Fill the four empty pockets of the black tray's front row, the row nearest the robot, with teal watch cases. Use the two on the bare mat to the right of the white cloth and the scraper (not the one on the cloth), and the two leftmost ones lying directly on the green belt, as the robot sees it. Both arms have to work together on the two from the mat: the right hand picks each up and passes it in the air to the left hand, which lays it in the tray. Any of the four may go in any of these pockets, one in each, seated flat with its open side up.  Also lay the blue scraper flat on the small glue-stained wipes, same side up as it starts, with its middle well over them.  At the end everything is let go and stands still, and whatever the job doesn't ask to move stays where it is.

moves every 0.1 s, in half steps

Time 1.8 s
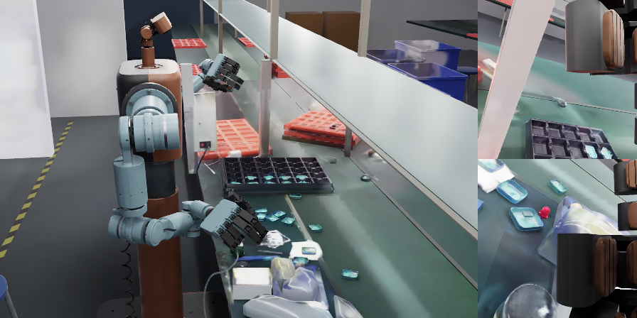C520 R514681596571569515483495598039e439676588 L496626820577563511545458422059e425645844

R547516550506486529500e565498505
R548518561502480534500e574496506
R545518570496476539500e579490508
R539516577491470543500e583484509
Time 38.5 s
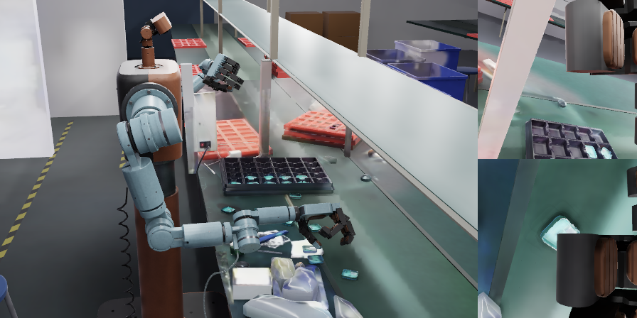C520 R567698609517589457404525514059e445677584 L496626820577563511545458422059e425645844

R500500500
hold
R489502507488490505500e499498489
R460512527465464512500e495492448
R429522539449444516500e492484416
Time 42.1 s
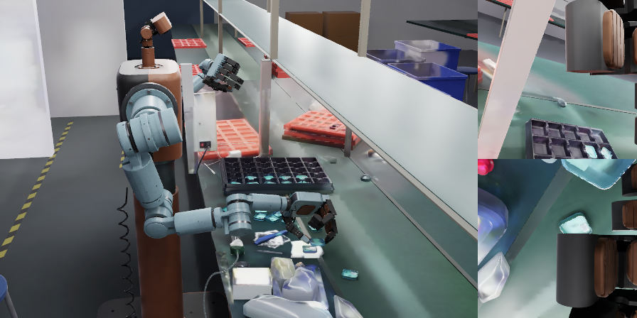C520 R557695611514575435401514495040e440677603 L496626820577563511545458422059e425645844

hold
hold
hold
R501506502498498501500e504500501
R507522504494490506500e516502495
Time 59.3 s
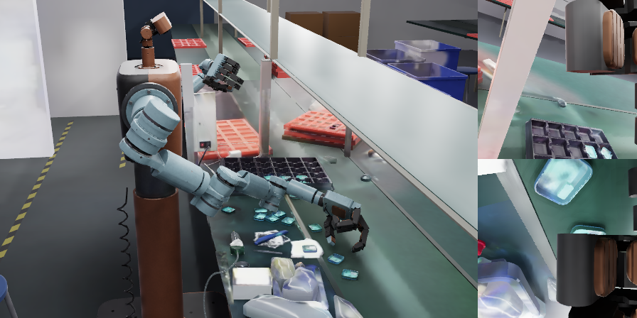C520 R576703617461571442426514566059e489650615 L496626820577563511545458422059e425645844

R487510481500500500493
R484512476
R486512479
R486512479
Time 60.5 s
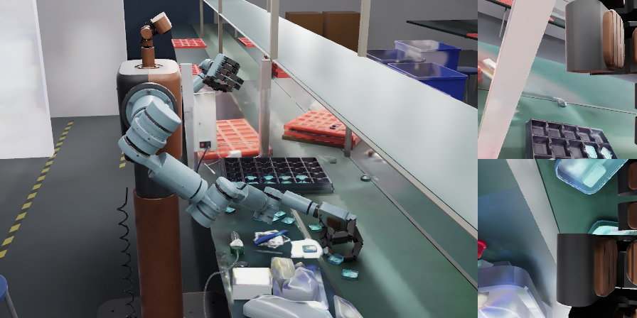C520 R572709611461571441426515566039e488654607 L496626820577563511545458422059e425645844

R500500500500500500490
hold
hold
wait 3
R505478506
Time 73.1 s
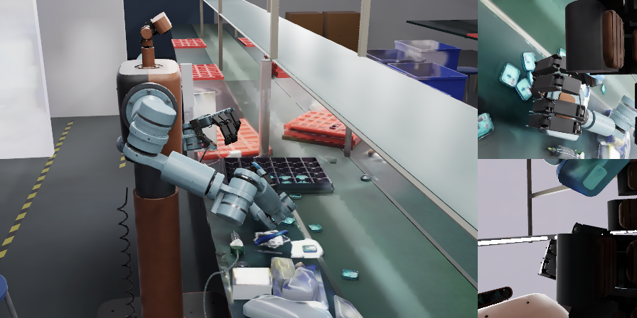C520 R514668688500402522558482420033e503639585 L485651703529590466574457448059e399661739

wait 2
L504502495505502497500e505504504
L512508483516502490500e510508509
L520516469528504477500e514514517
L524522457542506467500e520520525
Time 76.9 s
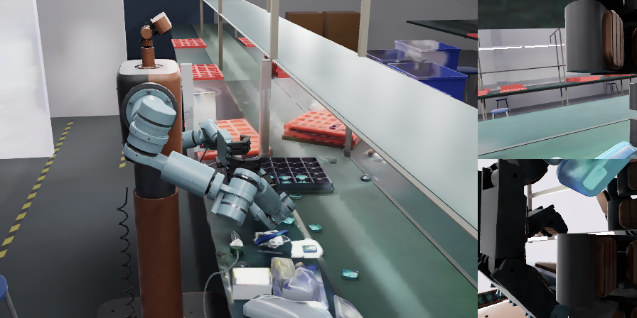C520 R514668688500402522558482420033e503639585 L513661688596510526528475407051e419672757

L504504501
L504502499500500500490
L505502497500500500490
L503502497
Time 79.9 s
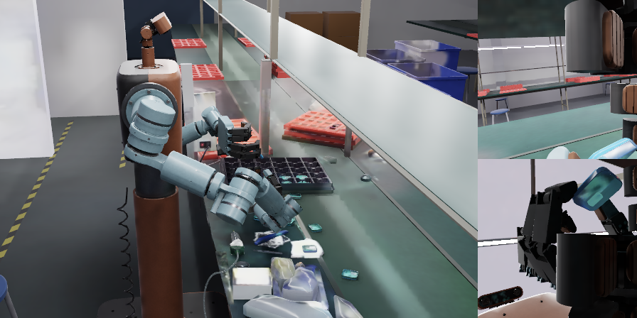C520 R518665677500402522558482420055e504635578 L515650692596511526528475407032e426671756

R517470459501500498505 L518468516
R505492489 L505490504
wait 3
L499500502e499500502
L502506507499496504500e496504505
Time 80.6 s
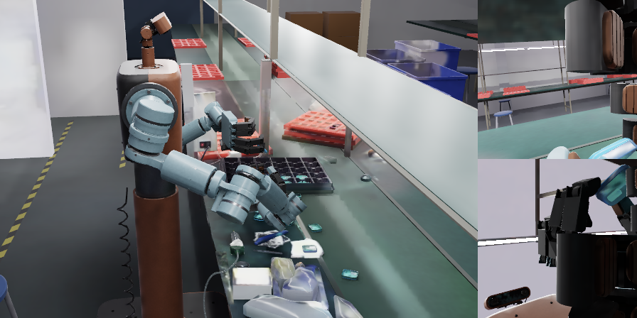C520 R519662673499402522557482420057e504632574 L517647694596511527529474408032e429670756

L505516512495492509500e492506512
L505522518492488512500e486510519
L505530525489484515500e480512523
L506536529486482517500e477514528
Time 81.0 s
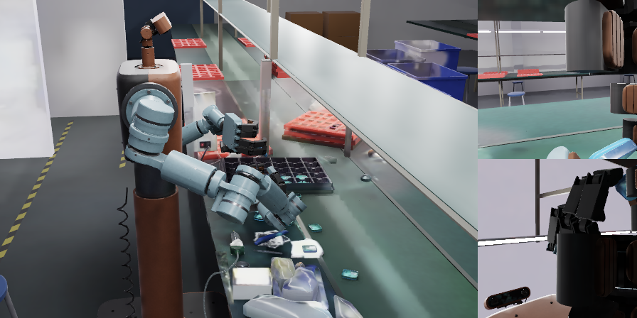C520 R519662673499402522557482420057e504632574 L519652699591523536541471414032e426672760

L502542534485480521500e475514534
L499546537482478524500e472516537
L498546541478474525500e466514542
L494550546475474526500e463514545
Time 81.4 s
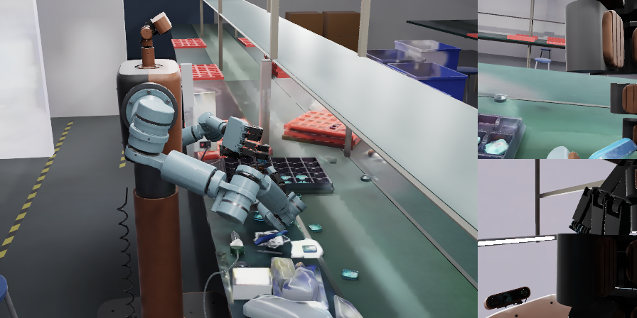C520 R519662673499402522557482420057e504632574 L519662707577545546562468428032e420675768

L488552546473474527500e462512549
L485552548471472527500e461508553
L481550549469472526500e458506554
L476548551466472527500e456502555
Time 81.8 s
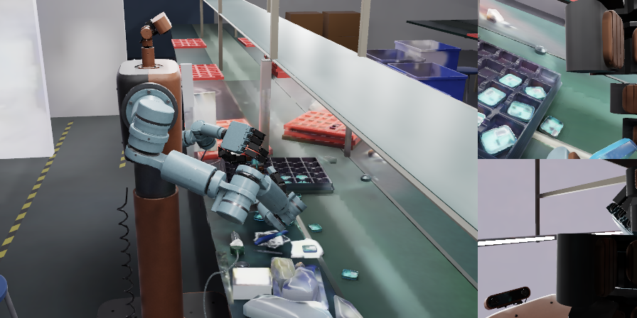C520 R519662673499402522557482420057e504632574 L516672718554571545582468452032e411676779

L473544552465472525500e455498557
L471540552464474522500e456494560
L468538551463474520500e456490560
L467532553463474520500e457486558
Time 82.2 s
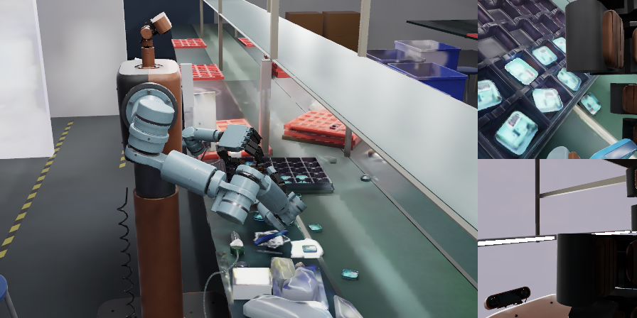C520 R519662673499402522557482420057e504632574 L509679728533590529594472479032e402675791

L466528550461476519500e461484557
L466520555465474512500e463480558
L467518553465476512500e466478555
L466516548465478512500e470476549
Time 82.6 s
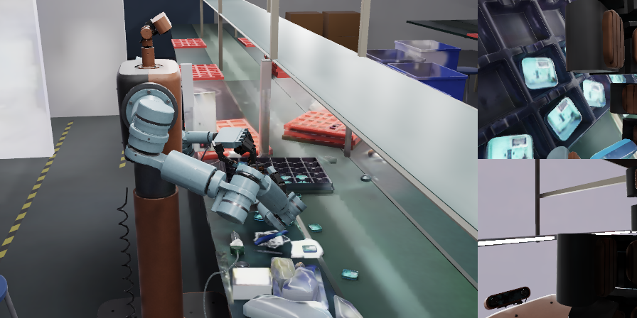C520 R519662673499402522557482420057e504632574 L503683740520598506598480505032e394671802

L470510549468480509500e473476548
L471506546469482507500e476476545
L473502546474482504500e479476540
L477500541476484503500e483478535
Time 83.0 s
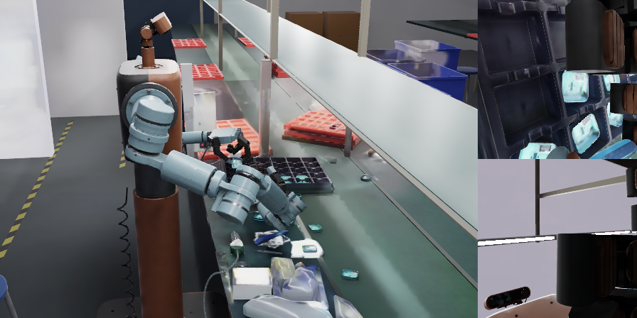C520 R519662673499402522557482420057e504632574 L497683749516598486596487523032e390666811

L481498536480486502500e487480529
L482498532483488501500e490482526
L484496524485492502500e491484522
L490498518491494501500e493488515
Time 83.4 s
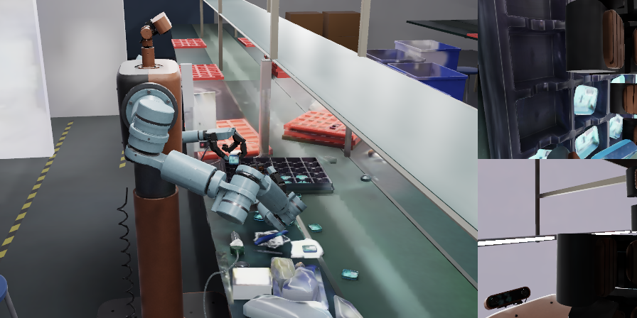C520 R519662673499402522557482420057e504632574 L494682756517595475594491532032e388663816

L495498509e498494508
L497500503e499496504
hold
hold
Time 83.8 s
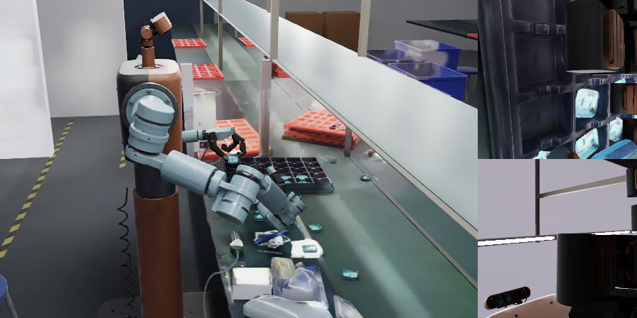C520 R519662673499402522557482420057e504632574 L493682756517595474594492533032e388662817

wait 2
L502512501
L501524502
L501528502
L501528502
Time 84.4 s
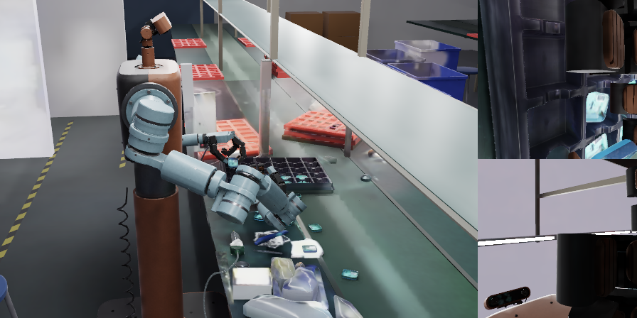C520 R519662673499402522557482420057e504632574 L493687757517595473594493533032e388662817

L503526503
L503526503
L501528502500498500500
L501528502
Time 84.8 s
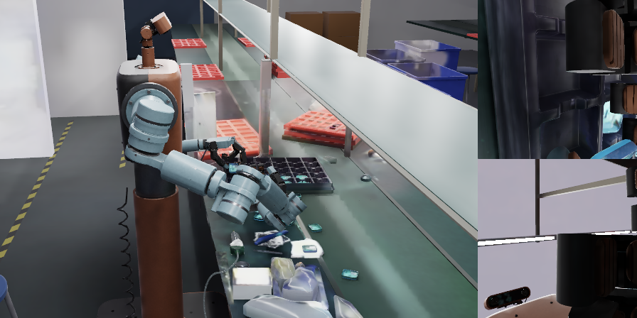C520 R519662673499402522557482420057e504632574 L494693757517595474594493534032e389663817

L504528501
L503526503
L501518502
L500510500
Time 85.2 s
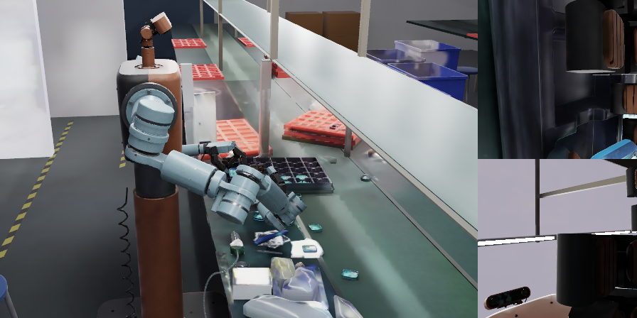C520 R519662673499402522557482420057e504632574 L494698758517595474594493534032e390664816

L500504500500500500514
L500502500500500500514
L498500501500500500515
L493498502500500500513
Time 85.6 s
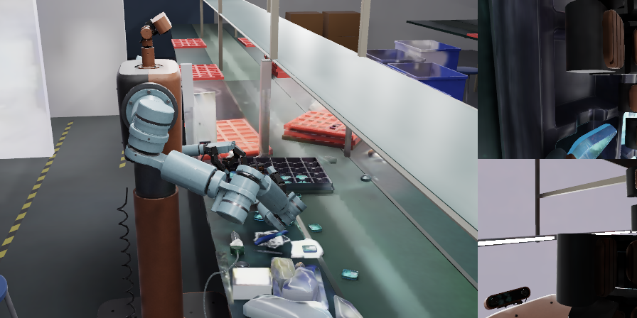C520 R519662673499402522557482420057e504632574 L494698758517595473594492534043e390664816

L496484501500500500509
L498472499
L500444500498500499509
L500420500498500499508
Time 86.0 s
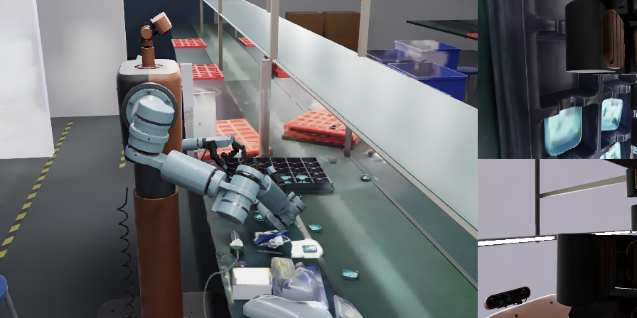C520 R519662673499402522557482420057e504632574 L493689757517595474594493533055e389662817

L500448500
L499486498
hold
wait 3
R503500497499502504500e499498496
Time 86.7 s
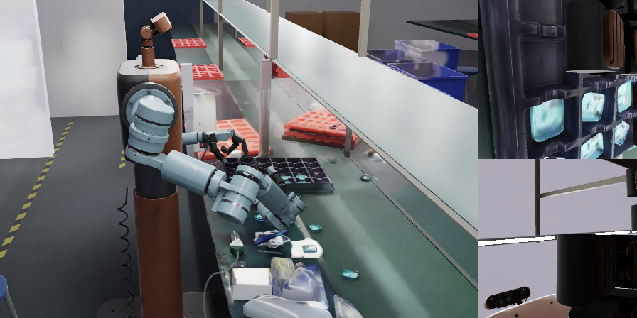C520 R519662673500402522558482420057e504632574 L493685757517595473594493533057e388662818

R511500493500506513500e497500489
R523500486501510523500e495502484
R534500477501514536500e493502477
R544502467505516545500e490504472
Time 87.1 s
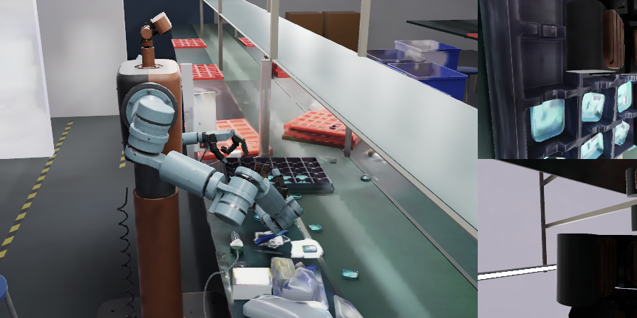C520 R525662670523405520553495416057e503632570 L493685757517595473594493533057e388662818

R551508457506520554500e485504466
R556518448508524563500e483504459
R557526438510526570500e480504456
R555534429512526575500e477502453
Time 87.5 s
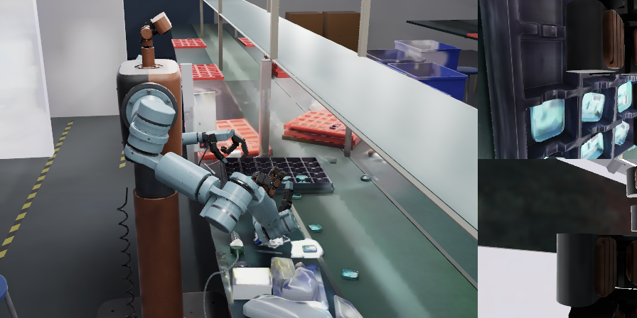C520 R537667658569428506532524408058e499633562 L493685757517595473594493533057e388662818

R551542422518528579500e475502453
R543552415521530582500e471500451
R531560411523530582500e469498451
R522564408525530581500e467498450
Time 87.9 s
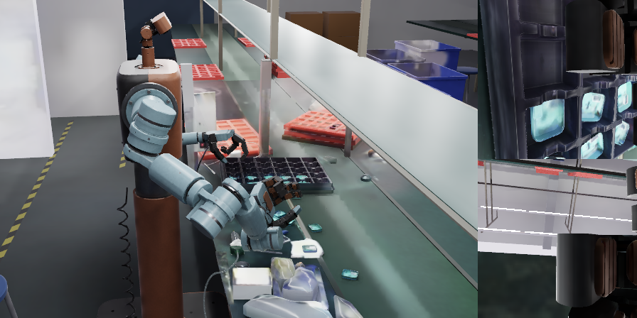C520 R546679640597484479488546412058e493633552 L493685757517595473594493533057e388662818

R509564409530532578500e464496453
R497560413533532575500e464494455
R487558419533532571500e465492458
R482552423532532564500e464492460
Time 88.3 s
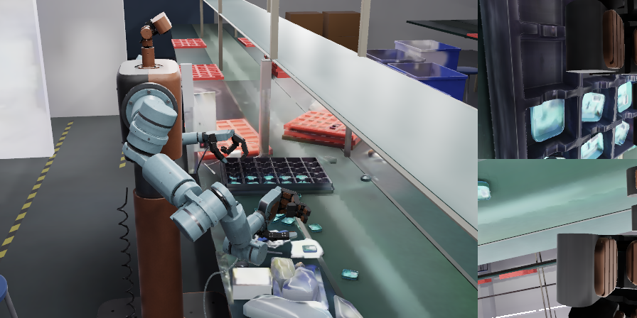C520 R545692623580545461442546433058e486632542 L493685757517595473594493533057e388662818

R477546432534530561500e465492464
R474538442534528552500e468490469
R474530450531526543500e472492475
R475524459526524537500e475492478
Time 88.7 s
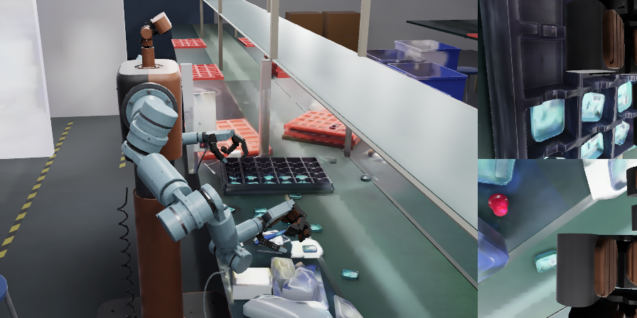C520 R539700611548580464415532458058e479630536 L493685757517595473594493533057e388662818

R481518467520520529500e481492481
R486512477515514519500e485494487
R491506487509508511500e492496493
R497502495503502505500e497498497
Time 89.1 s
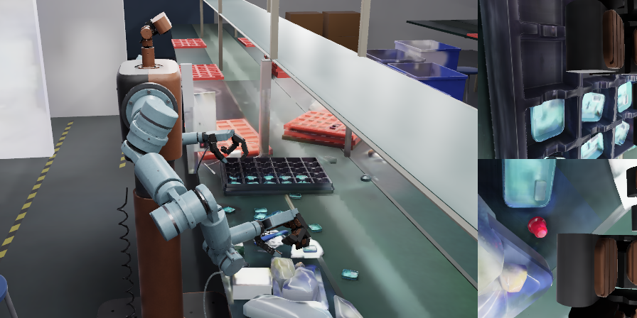C520 R536702607534588468408524468058e477629534 L493685757517595473594493533057e388662818

hold
hold
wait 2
R509504492
R517506484
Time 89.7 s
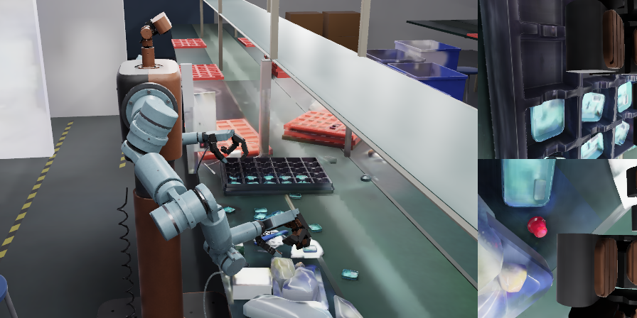C520 R537702606533589469408524469058e477629534 L493685757517595473594493533057e388662818

R521506479
R520506481
R520508481e489506496
R520508481e487508496
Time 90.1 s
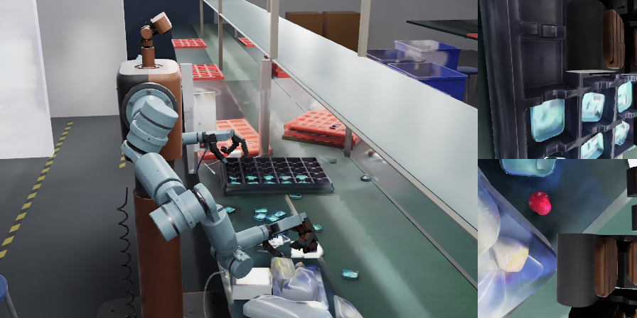C520 R542703602534589469408524469058e476629534 L493685757517595473594493533057e388662818

R515508484
R508514494
R502520499
R498516499
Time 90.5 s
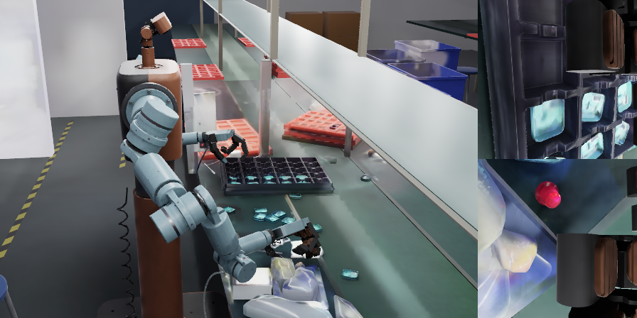C520 R543706601534589468408524468058e476630534 L493685757517595473594493533057e388662818

R500510500
R500506513
R499502523e498514506
R499500525e496514505
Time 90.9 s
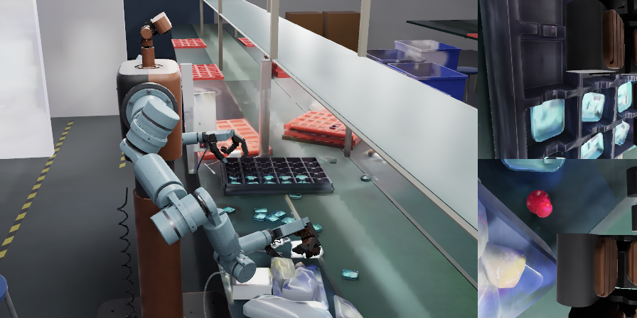C520 R544707603534588468408524469057e477632535 L493685757517595473594493533057e388662818

R497502522
R499502516
R500500515
R499500516
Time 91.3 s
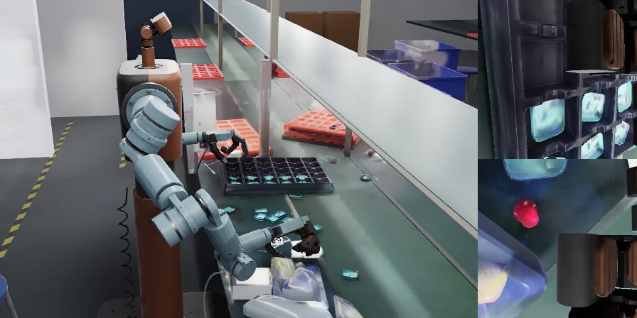C520 R544707606535588468408525469057e477634537 L493685757517595473594493533057e388662818

R499500518
R499500510
R498486499
R500474494
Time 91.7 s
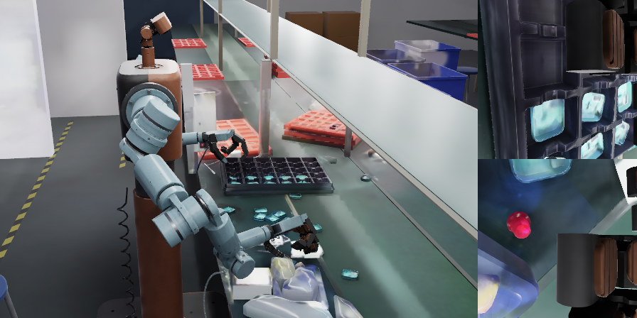C520 R543706608533589468408523469058e477633536 L493685757517595473594493533057e388662818

R501468496
R501466498
R501480498
R501494498
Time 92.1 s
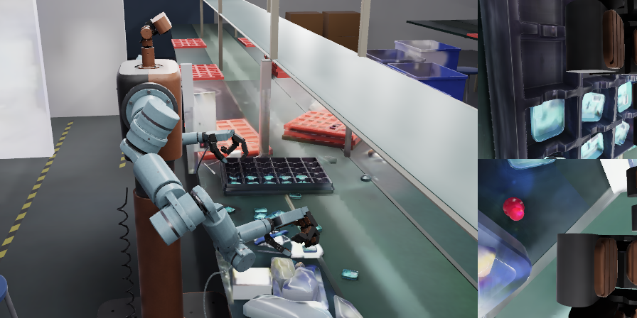C520 R543701608533589469408524469058e476630534 L493685757517595473594493533057e388662818

hold
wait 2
R499498504501498498500e500502500
R491496510499492498500e499498498
R480492517493482496500e495492494
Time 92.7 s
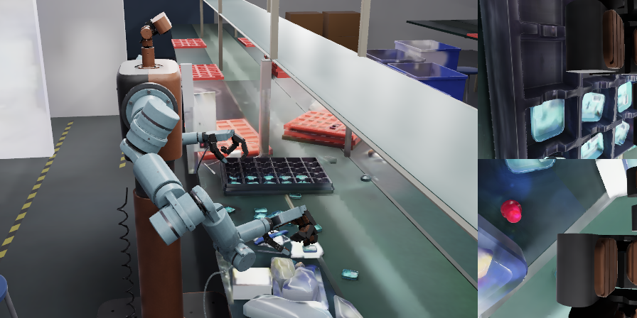C520 R541700609536588469410524464058e475630534 L493685757517595473594493533057e388662818

R471490520488474492500e493486489
R467492519485468489500e491484489
R462498514481466488500e489482488
R463502503475468486500e488482486
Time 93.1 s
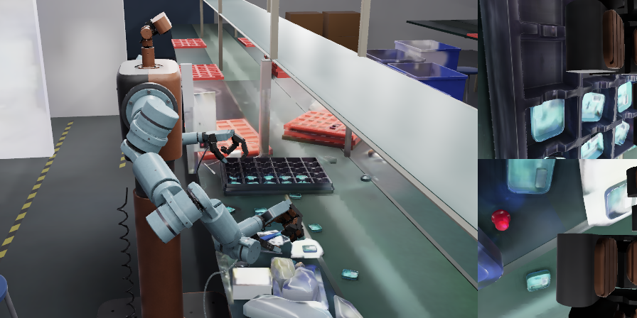C520 R534700613551580468424525440058e473627531 L493685757517595473594493533057e388662818

R466506494473470485500e488480486
R473510485473472487500e487482488
R481512480474476488500e487484488
R488508478477482487500e488488490
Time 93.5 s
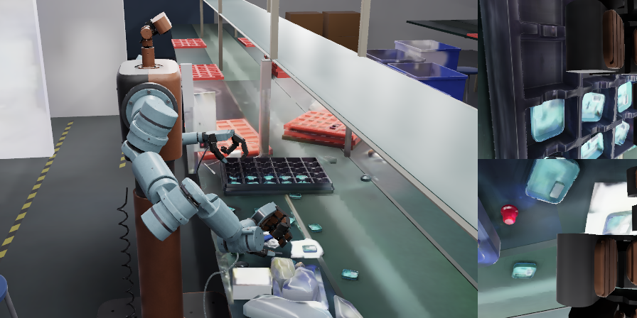C520 R528702610564568465440517422058e471623529 L493685757517595473594493533057e388662818

R491508481482488490500e492490493
R497504489489492495500e495494496
R501502496e498498499
hold
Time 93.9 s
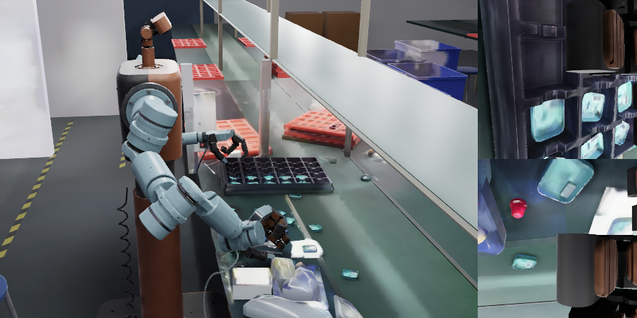C520 R527703608568563464444514418058e470622528 L493685757517595473594493533057e388662818

hold
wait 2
R510504495500500500496
R520508489
R523510486
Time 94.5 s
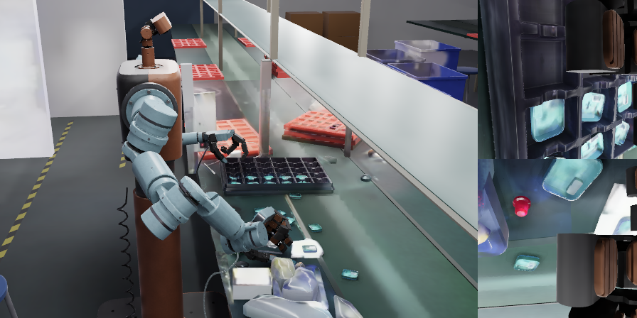C520 R530704607568564464444514418056e471622529 L493685757517595473594493533057e388662818

R522508488
R524508489
R525510487e503512505
R517506493e497512503
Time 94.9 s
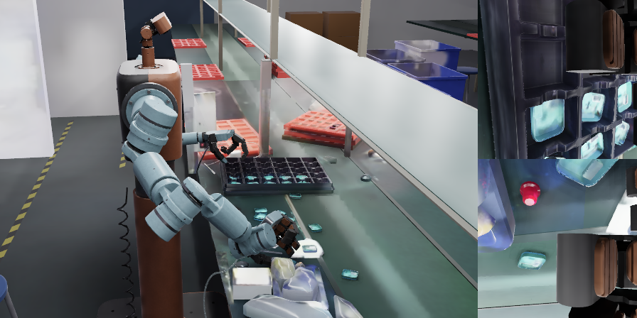C520 R535705604568563464444514418056e472624530 L493685757517595473594493533057e388662818

R505510497
R500516500
R498514501
R500508500
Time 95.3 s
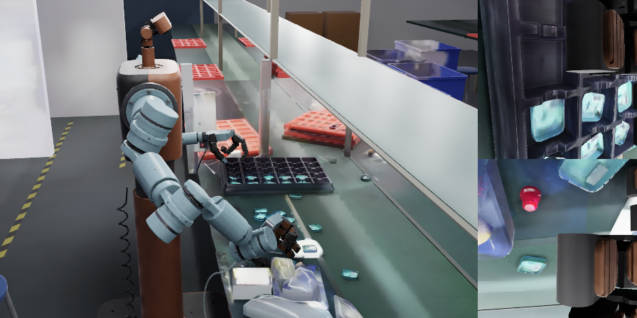C520 R535708604569563464444514418056e473625531 L493685757517595473594493533057e388662818

R501506502502502501487
R503506505502502501487
R501506504500500500489
R501502502500500500490
